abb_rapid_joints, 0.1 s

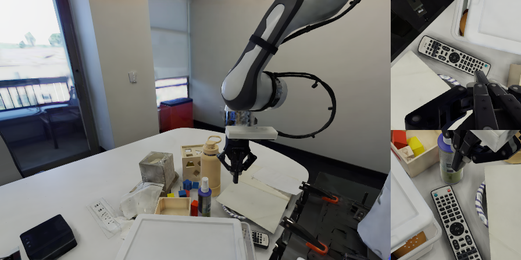R joints -3 5 7 -152 24 148 26, 382 63 230, -14 23 -96, 70 71 7, 0. Camera 151 530 597, 60 -71 -36, -77 -64 -2
MoveAbsJ [-3.1,5.3,7.5,-151.9,24.1,148.2,26.0], vmax, fine, tool0;
g_MoveTo 0.3;

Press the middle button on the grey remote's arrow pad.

MoveAbsJ [-4.6,12.1,8.1,-151.6,33.8,153.6,20.5], vmax, fine, tool0;
g_MoveTo 0.0;
